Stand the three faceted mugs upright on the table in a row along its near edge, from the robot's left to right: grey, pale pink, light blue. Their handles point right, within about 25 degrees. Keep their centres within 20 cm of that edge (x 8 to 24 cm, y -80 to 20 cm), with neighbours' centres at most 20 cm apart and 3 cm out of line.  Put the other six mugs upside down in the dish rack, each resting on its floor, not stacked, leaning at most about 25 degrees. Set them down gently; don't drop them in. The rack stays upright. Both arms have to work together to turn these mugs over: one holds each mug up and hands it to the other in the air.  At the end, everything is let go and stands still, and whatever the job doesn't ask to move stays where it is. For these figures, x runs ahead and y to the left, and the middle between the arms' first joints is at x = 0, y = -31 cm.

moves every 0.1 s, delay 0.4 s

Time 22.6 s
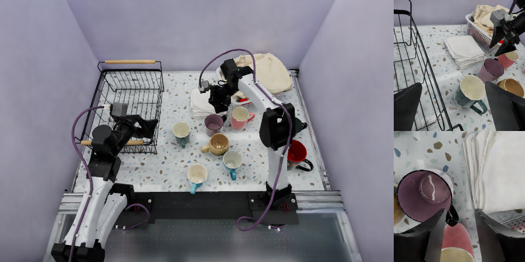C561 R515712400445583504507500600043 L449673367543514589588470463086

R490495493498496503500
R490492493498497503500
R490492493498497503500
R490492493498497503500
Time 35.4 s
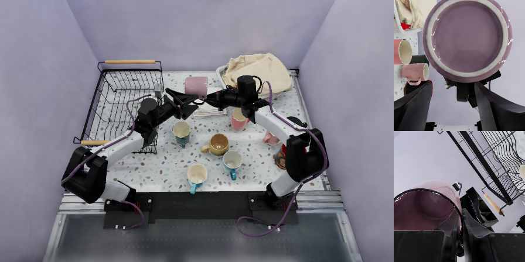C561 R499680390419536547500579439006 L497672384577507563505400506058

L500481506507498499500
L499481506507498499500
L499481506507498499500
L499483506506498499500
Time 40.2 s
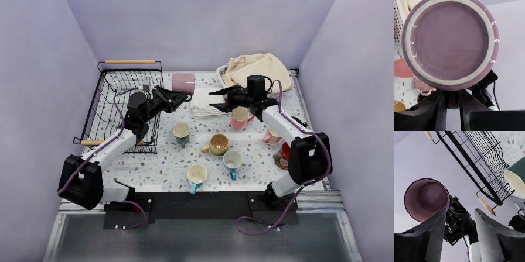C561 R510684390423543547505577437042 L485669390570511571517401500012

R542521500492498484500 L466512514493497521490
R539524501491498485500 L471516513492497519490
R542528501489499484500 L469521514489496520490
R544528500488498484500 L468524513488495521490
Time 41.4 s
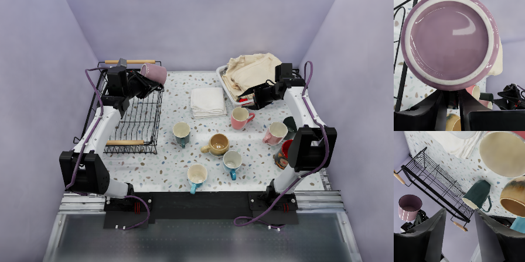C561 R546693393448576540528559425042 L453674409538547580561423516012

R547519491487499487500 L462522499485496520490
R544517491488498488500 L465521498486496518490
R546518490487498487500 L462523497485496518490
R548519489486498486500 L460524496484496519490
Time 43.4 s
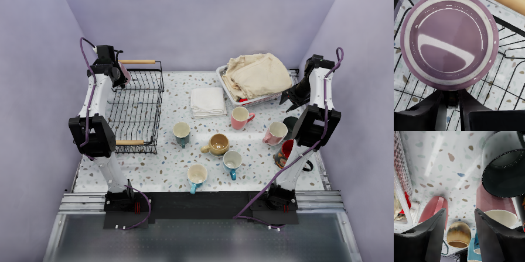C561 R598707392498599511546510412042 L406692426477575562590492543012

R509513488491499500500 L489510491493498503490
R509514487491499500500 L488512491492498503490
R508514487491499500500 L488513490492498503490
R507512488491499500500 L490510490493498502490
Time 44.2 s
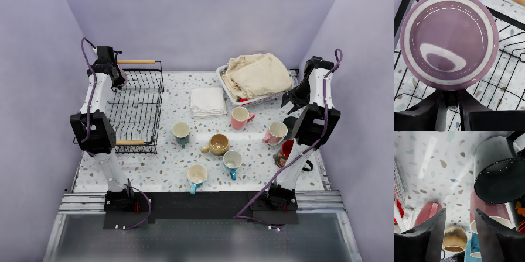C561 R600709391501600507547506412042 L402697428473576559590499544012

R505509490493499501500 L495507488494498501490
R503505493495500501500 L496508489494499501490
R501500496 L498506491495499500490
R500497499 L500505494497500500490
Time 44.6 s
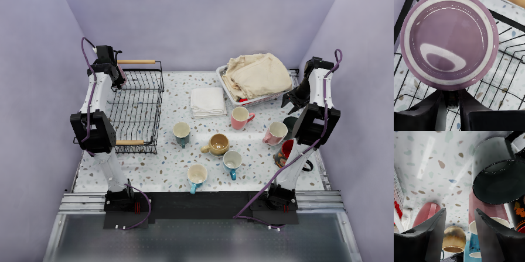C561 R601710390501600505547504412042 L401696428472576559590499544012

R500498500 L501503497
R500498501
hold
hold
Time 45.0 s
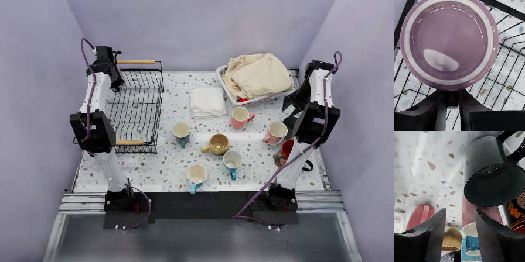C561 R602713388500600499548500412042 L400697425470578555589502545012

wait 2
R501503503502500499500 L500502503
R503507506504500499500 L500504505502500500490
R504516506504500499500 L499514508
R505524504504500499500 L497523510
R503529501 L496532510501500499490
R503529500503499499500 L495536512
R502523501504499499500 L494539512501501499490
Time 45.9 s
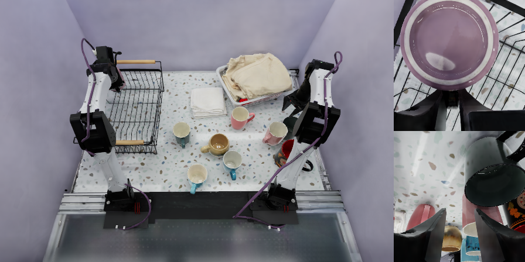C561 R602713388500600500548500412042 L400698425470578554589502545012

R501518502504499499500 L495538512501501499490
R501510503504500498500 L498526511
R500506502504500499500 L499522510502501498490
R500504500 L500518509503501498490
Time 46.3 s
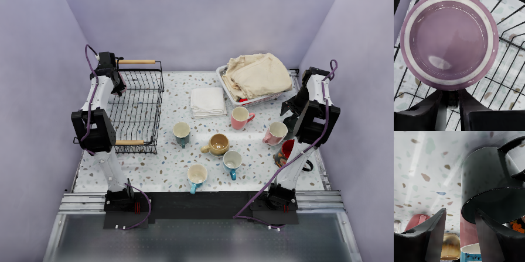C561 R602723387499600498547498412042 L399707426470579553589503546012

R499503499502500499500 L500516508503501498490
R499500499502500499460 L501518506
R500498500502500499460 L502518506
R500498500502500499472 L503515506
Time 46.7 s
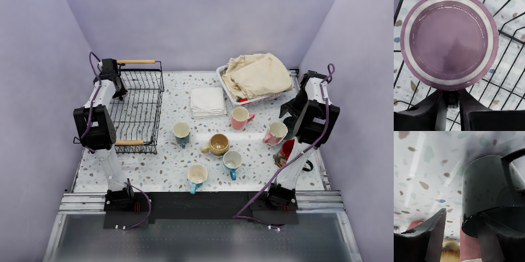C561 R603727387499600499547499412042 L397716427470580552589504546012

R498498499502499500492 L503514505
R497498499502499500492 L503513504501502498490
R497498499502500501492 L503513503
R497498499 L503511503
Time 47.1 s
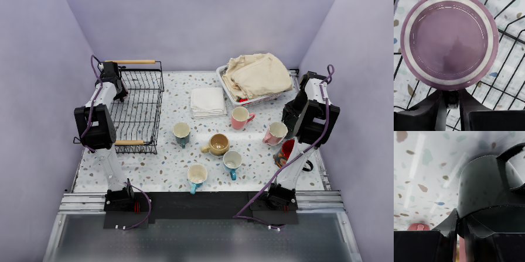C561 R603728387501600499547499412009 L397720427470580552589504546012

R498498499 L503512503
R498498499 L503511502500501498490
R498498499 L503510503
R498498499 L503508503
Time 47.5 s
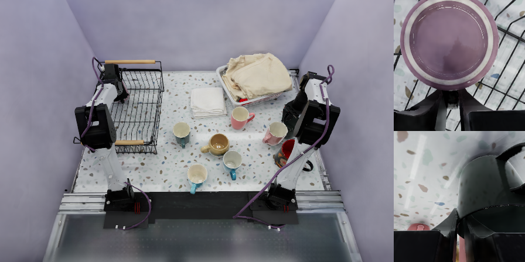C561 R603728387501600500547499412009 L397723427470580552589504546012

R499499500 L503507503
R499499500 L503507502
L503507502
L503506502
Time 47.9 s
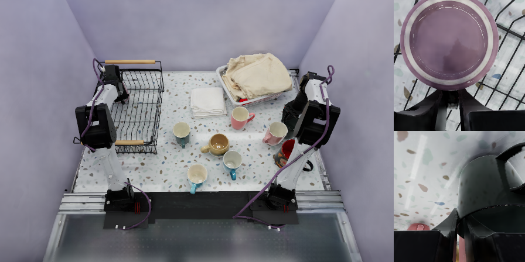C561 R603728387501600500547500412009 L397724427470580551589504546012

L503506500
L502506499
L502505498
L501505497
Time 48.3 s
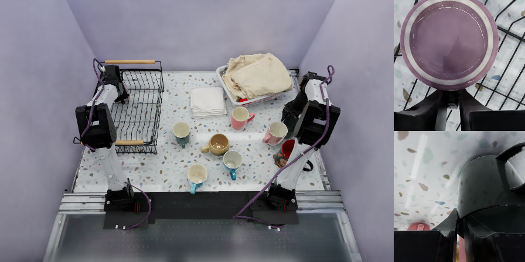C561 R603728387500600501547500412009 L397724427470580552589504546012

L501505497
L501505496
L501505496
L501505496
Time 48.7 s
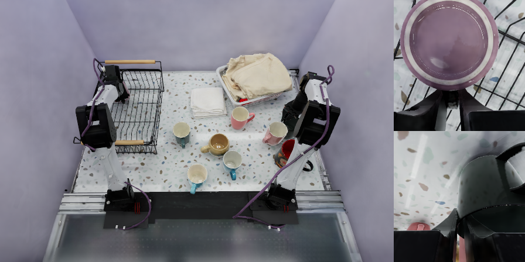C561 R603728387500600501547500412009 L397725428470579553589503546012

L501504496
L501504496
R500492495498500500492 L501504496
R499486491496499500492 L501504496
R500471490495499500492 L501504496498501499528
R503457492496499500492 L501504497498501499528
R504462496 L500503497498500500525
R508463499500498496492
R511465500502497493492 L499495500
R511468503503497492492 L499495501
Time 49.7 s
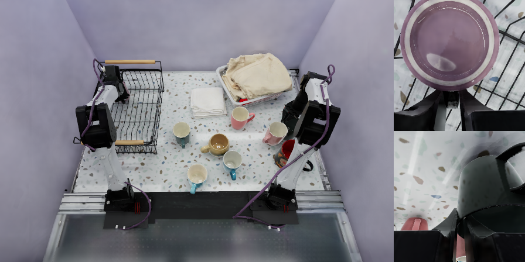C561 R602724385498600497548498412009 L398725428472580553589502545025

R514469510508494488492 L500491498500500501500
R515471512511491484492 L502489495
R514471513513488481492 L506480491500500499540
R513470516516486478492 L509471489501501497540
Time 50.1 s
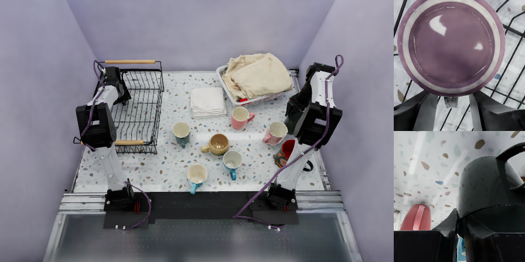C561 R603713386500600500549500413009 L398727427473581551589502545039

R509473517516484477492 L512461488503502494535
R506479517514483477492 L515452490507503491509
R507483519513484477492 L517451492508504488505
R508483522514484476492 L516456492508504487500
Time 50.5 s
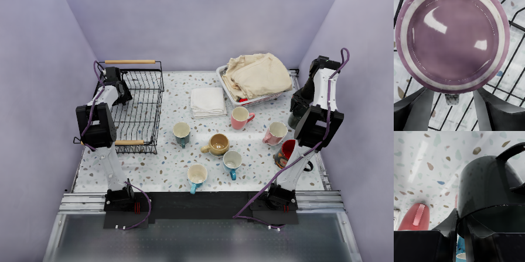C561 R606703388511599511556503417009 L398728424473584548589503545077

R507482523515485475492 L516464491507504486500
R506478524516485474492 L518467490506504485500
R504475526517485474492 L521468490507504485500
R504473527517486474492 L523469490507504485500
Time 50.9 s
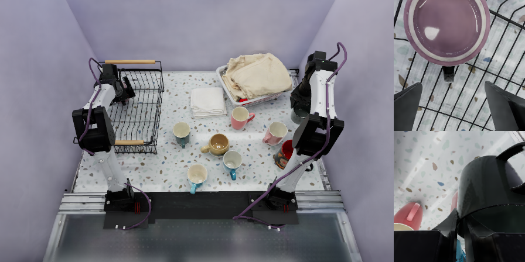C561 R604697388522595523570501428009 L402718421481584552591494542085

R502473527517486474492 L524470490507504485500
R501473527517487474492 L525471490506504484500
R499472527517487474492 L525472490506504484500
R497470527518487475492 L526472489506505484500
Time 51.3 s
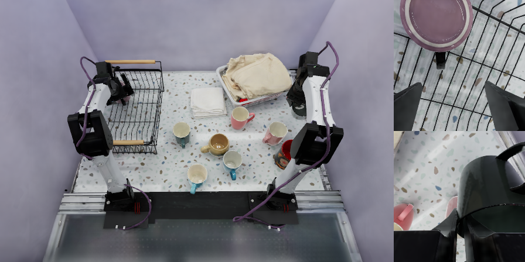C561 R602693389531589534580496440009 L406713420492583555590483539085

R496469527519488475492 L527473489506505484500
R494468526519488476492 L527472490506505484500
R492466526520488476492 L527472490507505484500
R490465526520488476492 L528472490507505484500
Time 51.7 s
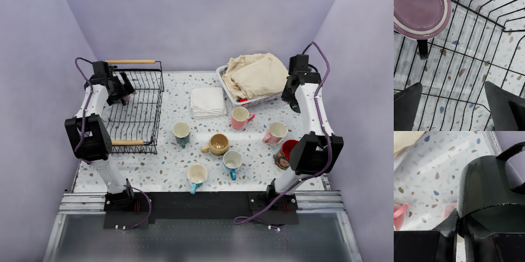C561 R597688391538578549588485456009 L413707417506581558588468536085

R488464525521489477492 L528472490507505484500
R486463524521489478492 L528470492508505485500
R484463523522489479492 L528470493508505485500
R483462522522489479492 L529470494509506485500
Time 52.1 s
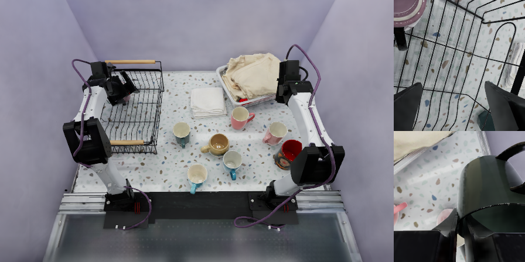C561 R592685392540569560591475469009 L419703415517579559585457532085

R481462520523489480492 L530469495510506484500
R479461519523490481492 L530468495510507484500
R477461517523490482492 L530468495510507484500
R475460516524489483492 L530467495510507485500
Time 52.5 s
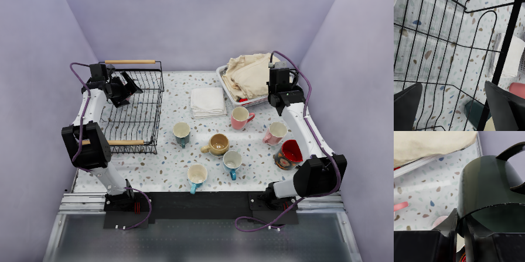C561 R585681393538557573591462483009 L425700411528575560579446530085

R474460514524489484492 L531467494510507485500
R473460513524489485492 L532467492510508485500
R471459512524488486492 L532467492510508484500
R470460511524487487492 L532468491510509484500
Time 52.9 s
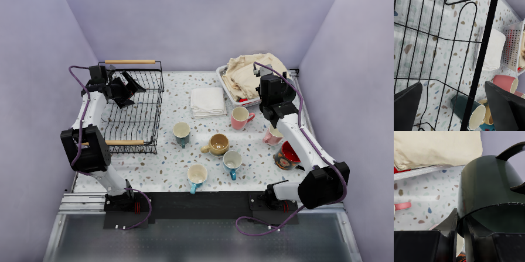C561 R575678394531544585584447497009 L432695409541568561571434526085

R467461509524486488492 L531469491510509485500
R464460508525485489492 L531469490510509485500
R461460507525483490492 L531468489510510485500
R460459506525482491492 L530467488510510485500
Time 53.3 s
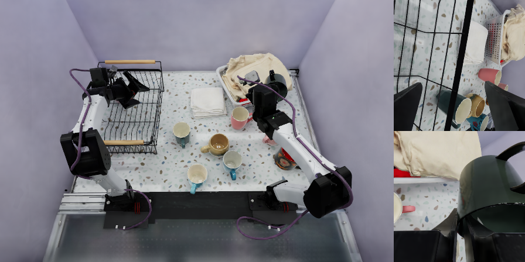C561 R567675394521533592576436505009 L438692407550561561563426523085

R461459504525482491492 L529467488510510485500
R461457503526482492492 L529469486509511485500
R461457501526482492492 L529470485509511485500
R462457500526482493492 L528470484508511485500
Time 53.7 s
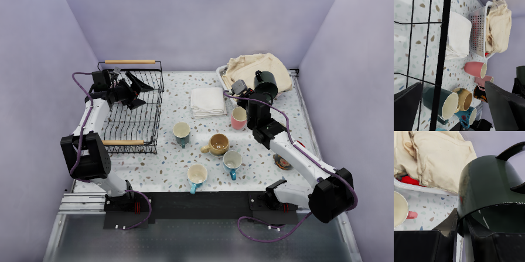C561 R557673393508523597564424512009 L444688405560553560554418518085

R462456498527482493492 L527470483508512485500
R463456496527482494492 L527469482508512486500
R463456495527482494492 L526470481508512486500
R462455494527482494492 L526471479508513486500
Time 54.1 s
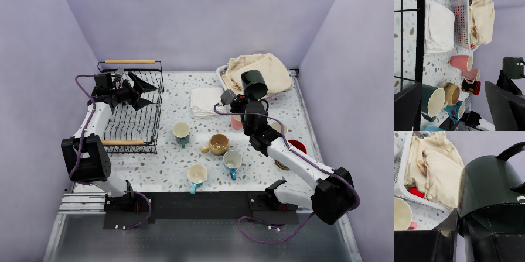C561 R546672392491514599550415516009 L451685402569543558544411514085

R463456493527482494492 L525472478507513487500
R462458493527482494492 L524472478507513487500
R463463493527481493492 L523472477506514488500
R462466492526481493492 L523473476506514488500
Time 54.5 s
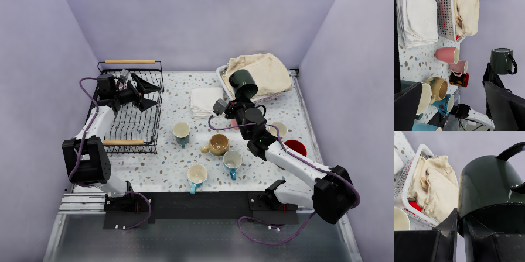C561 R537670391475506597535407515009 L457681398578534553534406511085

R462468491526481493492 L522473475506514488500
R463466490526481493492 L522475473505514488500
R464466490526481494492 L521475472505515489500
R464468489526481494492 L520474472505515489500
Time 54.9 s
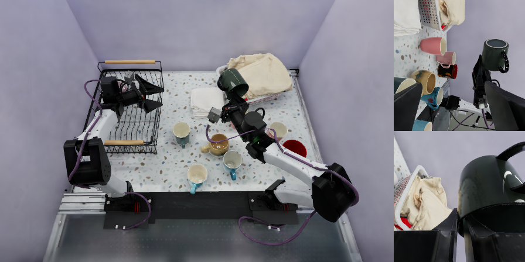C561 R528667389458499591520402508008 L463678394585525546523403508085

R466474490525481493492 L518473472505515490500
R468481491524481492492 L517475471505516490500
R470487492522482491492 L516478472504515492500
R471489493522482491492 L515481473504514493500
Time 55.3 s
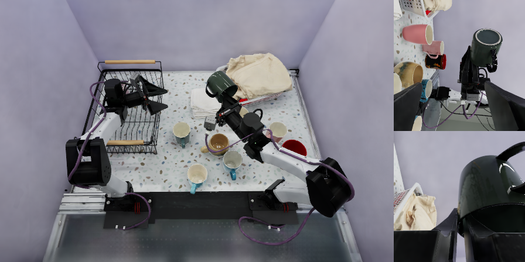C561 R518668387442497581505400500008 L468675389591516538514401508085

R474490495521482491492 L512486478503511495500
R477488496521483493492 L509491482503508497500
R481482497519486497492 L506493487503506498500
R483479498518489499492 L504495489503505499500
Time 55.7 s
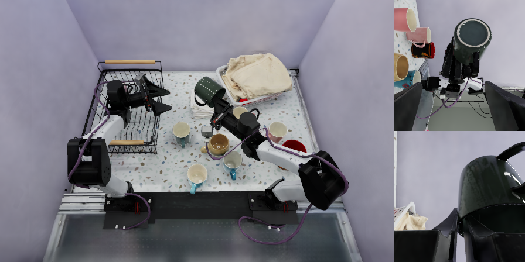C561 R508672385427500568491401491008 L473670384596507527506400508085

R486476500517491501492 L504495491504504499500
R488475503516493502492 L503496491503504500500
R490475506515494503492 L503497492503503500500
R492474508513496504492 L503497492503503500500
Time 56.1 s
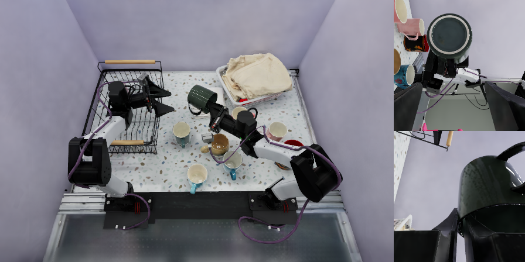C561 R502679383418508556480403484008 L475668380597504522503400508085

R492473508512497505492 L503497493503503500500
R493472509512498505492 L502497494503502500500
R494472509512498506492 L501496496503501500500
R494471509511499506492 L500497498
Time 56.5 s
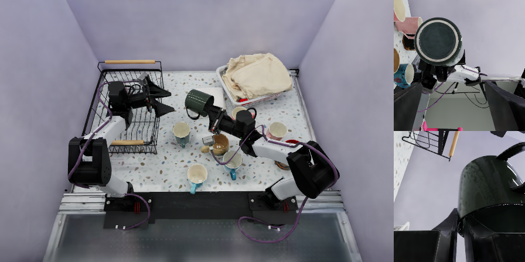C561 R500683382414512550475405479008 L475668380598504520503400507085

R495469508511499507492 L500498499
R495467508512499507492
R494465507512499508492
R495465508512500508492
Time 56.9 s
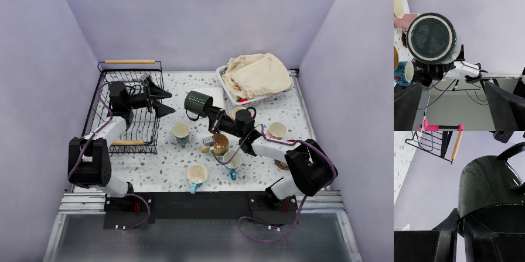C561 R500685382414513549474406479008 L476668378598504519503400506085

R495467506512500508492
R497470504511500507492
R499474501510500506492
R500477500508500505492
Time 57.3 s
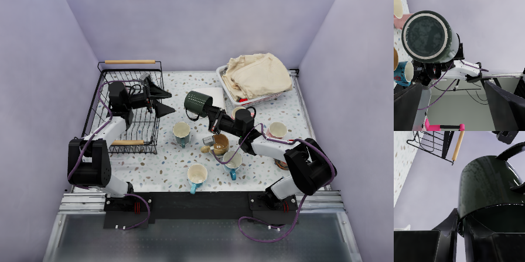C561 R499685383413513548474406479008 L476667378598503518503400505085

R500481499507500505492
R500486499505500504492
R501490500504500503492
R501496500
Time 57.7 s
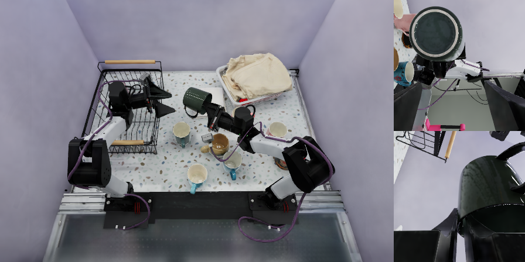C561 R498680385413508549477406474008 L476667378598503518503400504085

hold
R500504500
R500505500
R500505500
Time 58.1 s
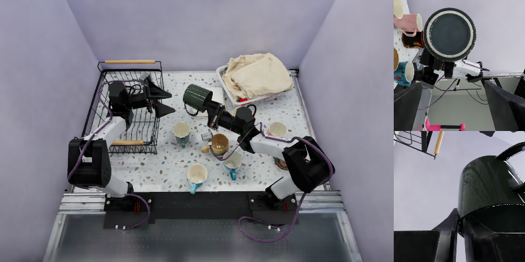C561 R498676384413502549480407468008 L476667378598503518503400504085

R501505501
R501505501
R500505501
R500505500
R500504500
R501504500
R501504500
R501504500 L503500502502498500500
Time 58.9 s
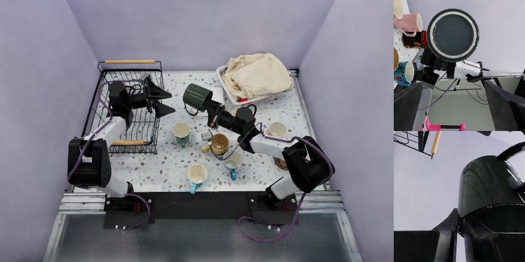C561 R498675384413501549480407468008 L476667378598503518503400504085

R500503500 L505501504503496500500
R500503500 L513502504506494501500
R500503500 L519501504509492502500
L524500501510493502472
L525499499510493501472
L524500499508494501480
L522500499506495500500
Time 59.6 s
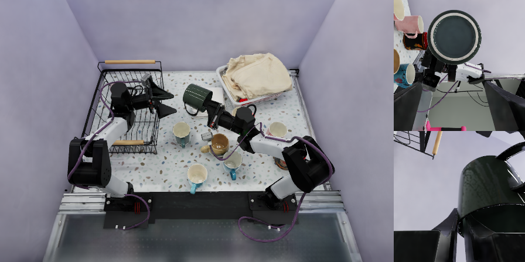C561 R498676384413502549480407468008 L479669378598504521504400503085

L514498502505496500500
L512496502504496500500
L511495502504496500500
L511496500503497499500
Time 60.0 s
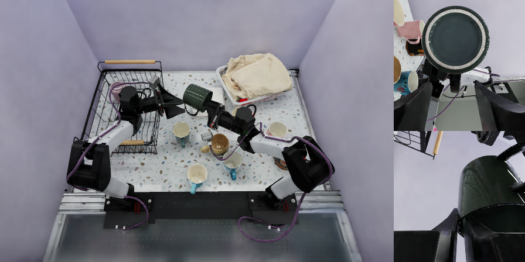C561 R498676384413502549480407469008 L487670376597504523505400497058

L510496499503498499500
L508496500502498499500
L507495500503499499500
L508495499
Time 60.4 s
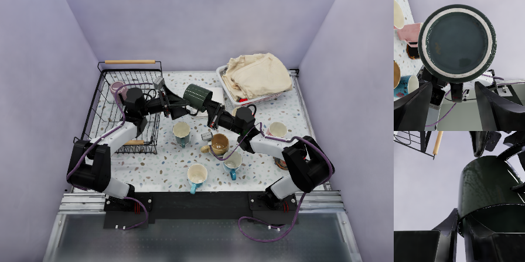C561 R498676384413502549480407469008 L492670375597505525506400496058

L507495499
L507495499
L504495500
L501495501
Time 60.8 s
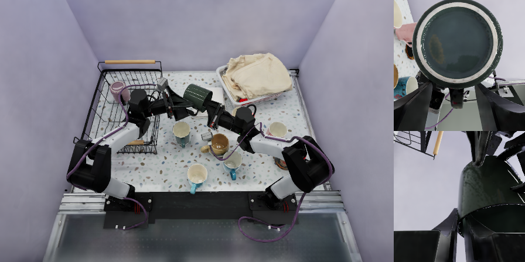C561 R498676384413502549480407469008 L495671374597505525506400496058

L499495502
L499495502
L499495502
L499495502
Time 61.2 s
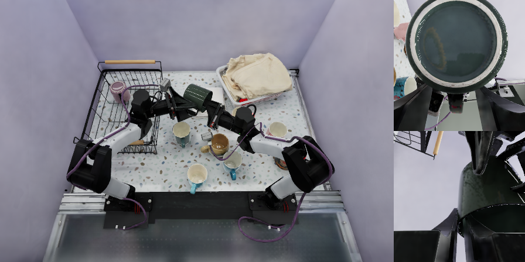C561 R498676384413502549480407469008 L497671373597505524506400496058

L499495501502500499460
L499496501502500500460
L499497501501500500460
R500497499 L500499501500500500480
R500498499 L500499501500500500486
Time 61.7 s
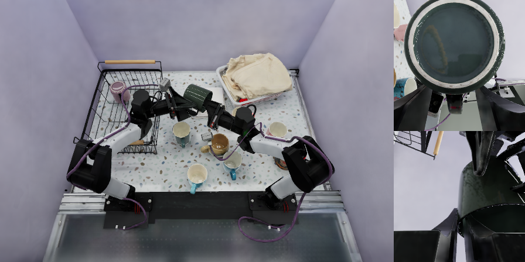C561 R499677385413503549480407469008 L497670373597504525506400494046

L500499501501500500488
L500499501501500500488
L500499501501500500488
hold
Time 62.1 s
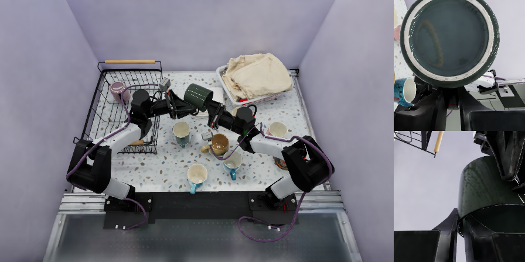C561 R499677385413502550480407469008 L497670373597504525505400494012

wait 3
R499499499499500500540
R499499499499500500540
R500500499499500499540
R499503501499500499517 L501497501
R499506502498500499513 L501497501
R499507502498500498507 L500497501
R499507502 L500497501
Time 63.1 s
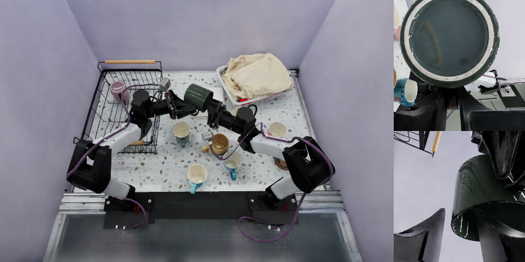C561 R499675385413501550480407468047 L497670373597504525506400494012

R499507502 L500496501
R499506502 L501496500
R499505502 L501496500
R499503502 L500496500
